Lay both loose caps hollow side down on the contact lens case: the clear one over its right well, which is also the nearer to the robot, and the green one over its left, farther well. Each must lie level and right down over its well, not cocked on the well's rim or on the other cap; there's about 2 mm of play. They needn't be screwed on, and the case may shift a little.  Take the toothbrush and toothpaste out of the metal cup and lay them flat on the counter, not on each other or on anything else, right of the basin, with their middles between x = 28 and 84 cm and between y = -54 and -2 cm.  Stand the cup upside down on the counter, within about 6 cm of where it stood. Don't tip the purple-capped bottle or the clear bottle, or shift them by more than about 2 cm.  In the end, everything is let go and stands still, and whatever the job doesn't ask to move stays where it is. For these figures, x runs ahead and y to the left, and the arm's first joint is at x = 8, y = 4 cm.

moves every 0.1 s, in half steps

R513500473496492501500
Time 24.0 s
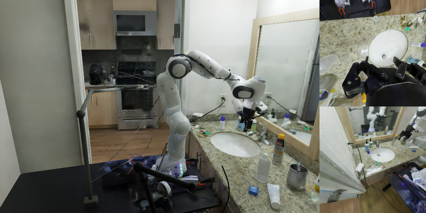C518 R634639567494596528508472596089e525536542

R527498447491486505500
R540498418487480506500
R533498426488482508500
R536500419486480510500
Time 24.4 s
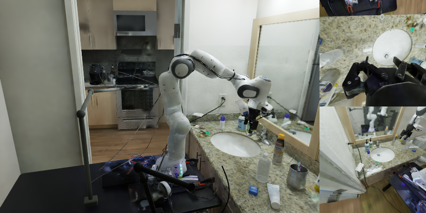C518 R639638559492597523502477597089e530536543

R535500418484476511500
R541498408485474513500
R533498426488480510500
R534498422487480512500
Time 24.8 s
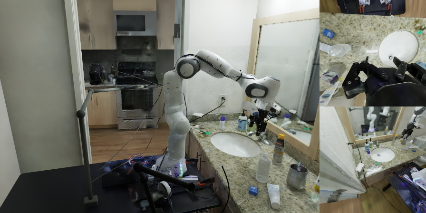C518 R644638548487598516493483598089e538537544

R535498418485476513500
R539496408485474513500
R533496424488478510500
R534496422489478511460
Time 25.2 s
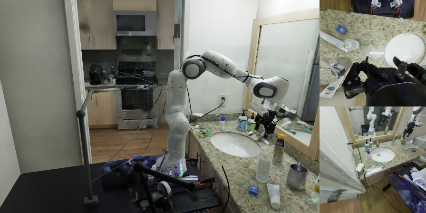C518 R649638538482598509484488598088e546539545

R535496418487478514460
R541494408485474514460
R533496424487480512466
R536498421487480514477
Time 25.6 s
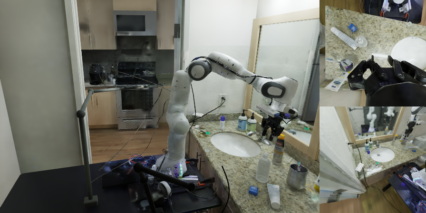C518 R655638527478597502475493597050e555541545

R535496418487478514487
R541494408486474516500
R533494424489480513500
R536496421490480515500
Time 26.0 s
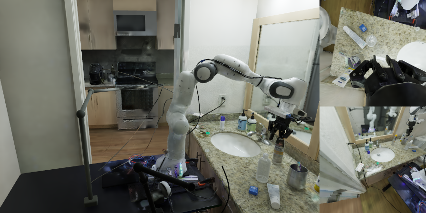C518 R659637518474596495467496594042e562545546

R537496417488478516500
R543494407486476518500
R533494424490480515500
R537494423490480515500
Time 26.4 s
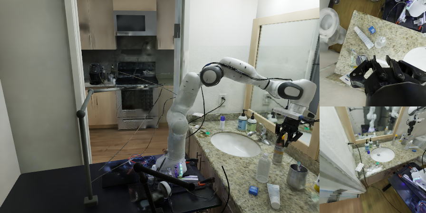C518 R665637506469594487458499591042e572550545

R538494419490478517500
R540492412488478518500
R535494424490482515500
R533496431492484515500
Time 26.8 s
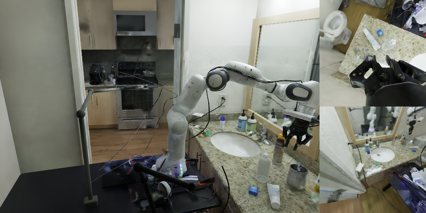C518 R670637496465592480450500587042e580557543

R529494440492484515500
R524492446493486512500
R522492452493486512500
R515492458494488510500
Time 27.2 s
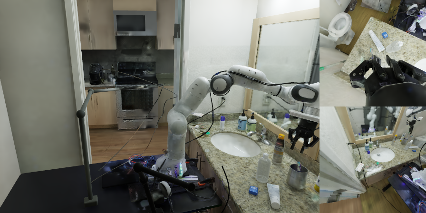C518 R674637489463589475445500584042e586562542

R513494465494490510500
R510494468496492509500
R507494471496492507500
R507494471496494507500
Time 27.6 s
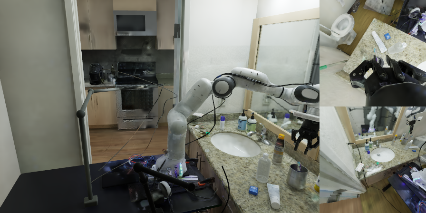C518 R676636486462588473442500582042e589566541

R505494472496494507500
R502494477496494507500
R501494481498496507500
R498496486498496507500
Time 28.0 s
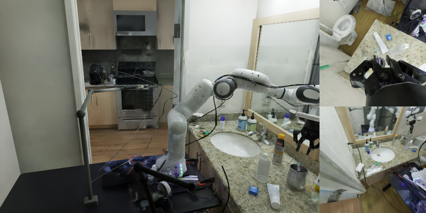C518 R677636484461588471441501581042e590567540

R497496488497496505500
R495496491499496504500
R493496491
R494496493
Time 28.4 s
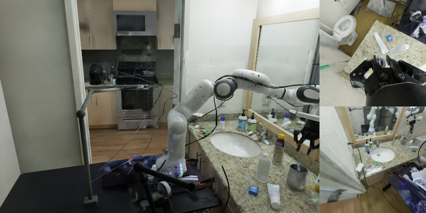C518 R677636483461587470440500580042e590568540

R496498495
R497498497
hold
hold
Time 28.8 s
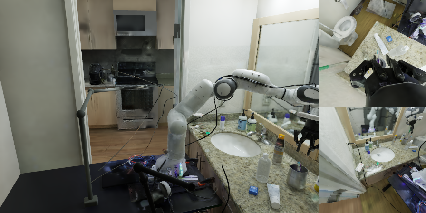C518 R676636482460587470440500580042e591568540

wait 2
R490526488500506500500
R481552476500510500500
R481550478500508500500
R477564477499508498500
R474570482499506496500
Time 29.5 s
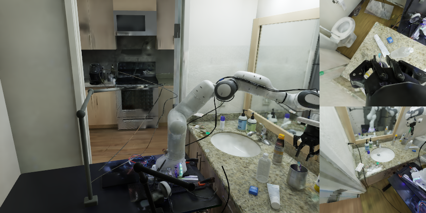C518 R673642478457586471442498581042e591569539

R476562490498504494500
R478550494498504494500
R484530500500504494500
R487512506500504494500
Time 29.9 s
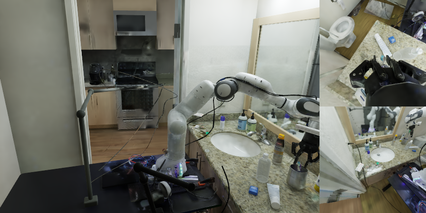C518 R671650476456585471442498581042e591569538

R492502508500504492500
R494498510500504492500
R494498510500504492500
R493500510500504494500
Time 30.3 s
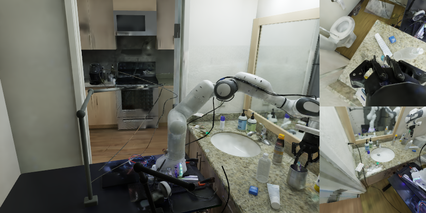C518 R672649475458586471442499582042e591568538

R491502511501502496460
R489506511501502498460
R491510511500502500461
R494510508501500502471
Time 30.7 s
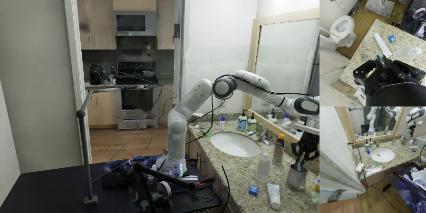C518 R670649477459587472443500582017e589566539

R497508503501500502482
R500506500501500502484
R501506498500500500484
R503506497500500500484
R503506497
R503506497
R503504497
R503504497
R498484492
R490464488
R480430481
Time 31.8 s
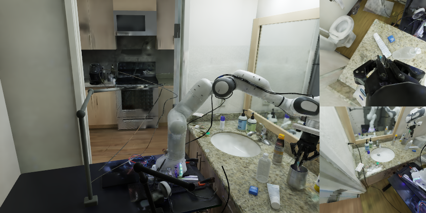C518 R670649477459587472443500582016e588565539

R470394475
R458364470
R452348470
R448344471
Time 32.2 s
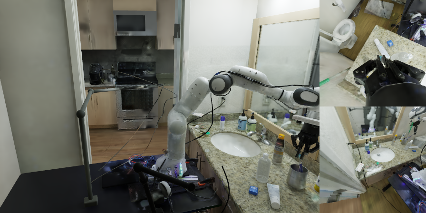C518 R667637474460587471444502583016e584561538

R449348473
R463380496506504490490
R478412519508510475490
R488452545509520464490
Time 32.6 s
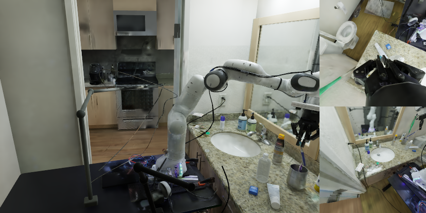C518 R663618471465589472446505584016e577555538

R492482567511526457490
R490516584512530461490
R489538594511530466490
R487550595510530470490
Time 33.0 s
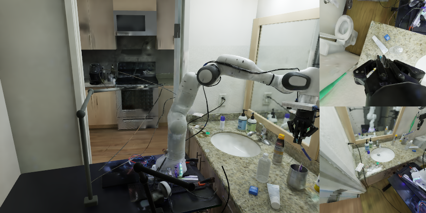C518 R664621480479595477460513591016e567548540

R488558593509530473490
R487558589510530475490
R489556586510530475490
R487536564509524479490
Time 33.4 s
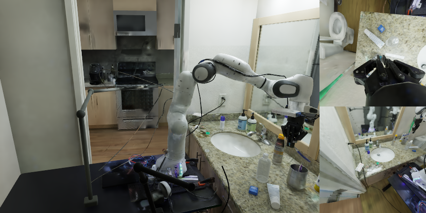C518 R665632492487597480474516595016e561544542

R489534563509524479490
R491536565508526477490
R493544572510528475490
R491532558509522481490
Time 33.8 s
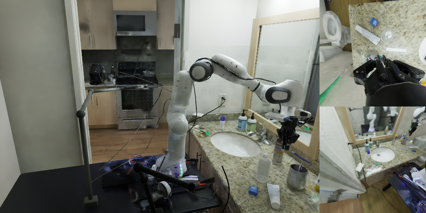C518 R665640500495598482487517598016e557542543

R490534561509522481490
R494534560509526479490
R496542568508530477490
R494530554508524483490
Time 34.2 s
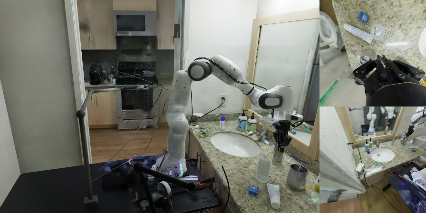C518 R666648510503599484499516599016e554541544

R494532554507524481490
R498534552507526479490
R499540556506528476490
R497550557505530472490
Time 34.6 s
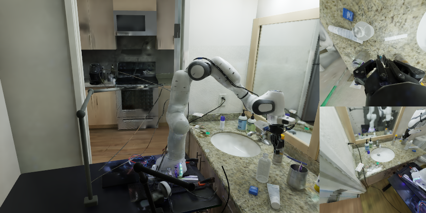C518 R667657519511598485513513598016e553541545

R499554554504530470490
R496542538503526474490
R495546528502526470490
R502550520502528464490
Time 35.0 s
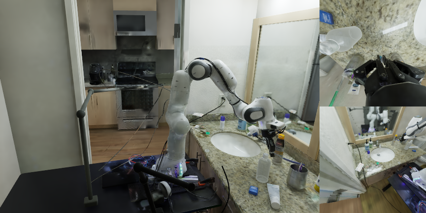C518 R666666528525596485527508596016e554541547

R504560515501530460490
R503568510502528462490
R506552498501522473490
R510546485500516484490
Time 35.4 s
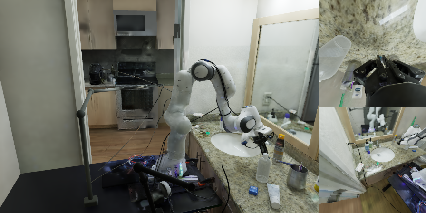C518 R665676534539591484538500593016e558543548

R520534474495512491490
R524528468494508493490
R526524468493506496490
R530518465491504496490
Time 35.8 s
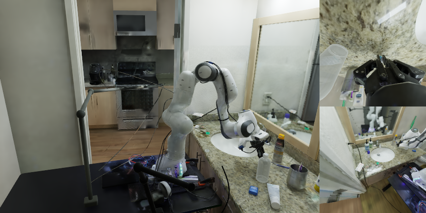C518 R663683535541590485541496591016e564546553

R533508462489504497490
R535502461489504497490
R535500461489502497490
R533500462491502496490
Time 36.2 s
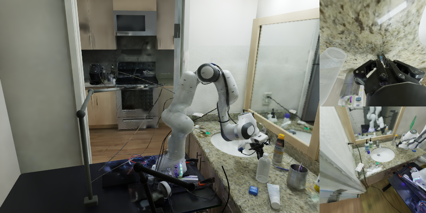C518 R663687536541590485542496591016e568548556

R532502460491502496490
R532498460489502497490
R529498461489502499490
R529498461487502499490
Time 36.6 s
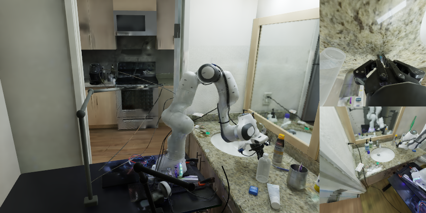C518 R664687535542589485541495591016e569549557

R527498461487502499490
R527498461487502499490
R527498463489502499490
R527498463490504501490
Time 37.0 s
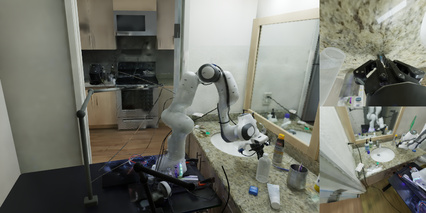C518 R664687535543589485541496591016e569549557

R525498462490504501490
R523498464490502501490
R517498470492502500490
R507498481494502502490
